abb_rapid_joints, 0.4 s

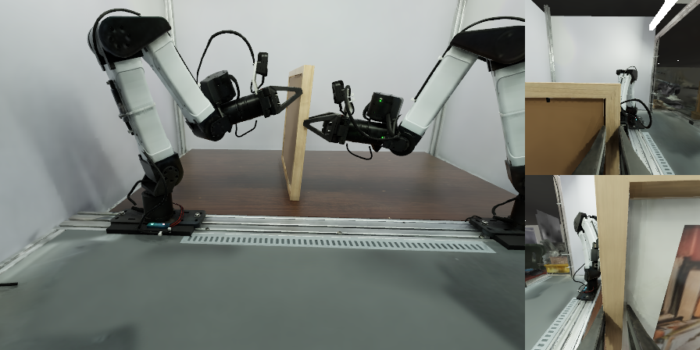R joints 61 110 43 77 -32 6, 153 59 208, -6 99 16, 100 6 0, 26. L joints -46 76 19 81 42 -16, 148 91 283, 1 -95 30, -100 -1 1, 18. Camera -560 130 303, 95 6 -31, 6 -100 0
T_ROB_R: MoveAbsJ [60.8,109.6,43.4,77.0,-32.1,6.4], vmax, fine, tool0;
T_ROB_R: g_MoveTo 25.8;
T_ROB_L: MoveAbsJ [-45.6,76.1,19.0,80.7,41.8,-16.4], vmax, fine, tool0;
T_ROB_L: g_MoveTo 17.8;

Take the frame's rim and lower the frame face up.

T_ROB_R: MoveAbsJ [60.9,109.4,43.4,76.5,-32.1,6.1], vmax, fine, tool0;
T_ROB_R: g_MoveTo 11.9;
T_ROB_L: MoveAbsJ [-45.6,76.1,19.0,80.9,41.8,-16.5], vmax, fine, tool0;
T_ROB_L: g_MoveTo 8.1;
